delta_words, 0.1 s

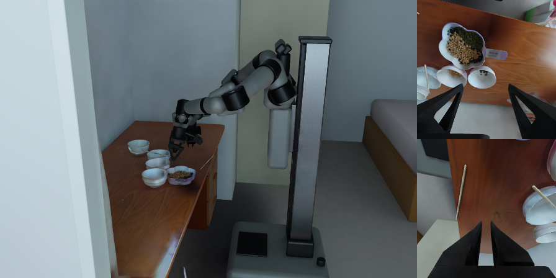R -92 740 1945, -4 97 23, -100 -2 -8, 17. L -151 684 1680, -21 98 0, 2 0 -100, 88. Camera 845, 0 34 94, 100 0 0

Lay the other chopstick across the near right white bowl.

R right 38 down 9 away 6 cw 9 tipright 1 open 1 L right 0 open 2
